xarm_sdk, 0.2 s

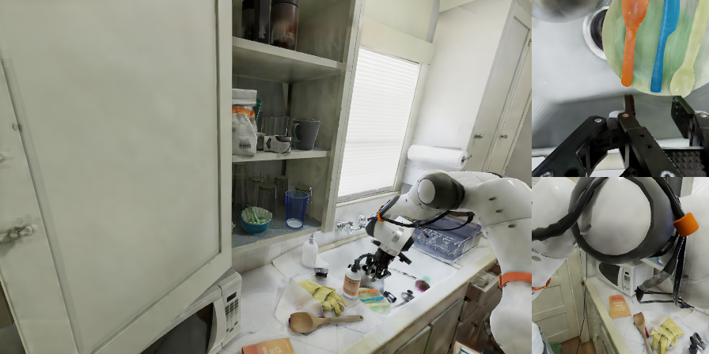R 408 -472 214, 26 13 -96, -81 57 -14, 40. Camera 225 563 943, 64 -72 -26, -74 -67 5
arm.set_servo_cartesian([408.2, -471.8, 213.6, -171.4, 14.9, -122.9])
arm.set_gripper_position(389)

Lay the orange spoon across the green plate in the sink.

arm.set_servo_cartesian([410.4, -475.0, 209.7, -171.3, 14.7, -122.9])
arm.set_gripper_position(386)
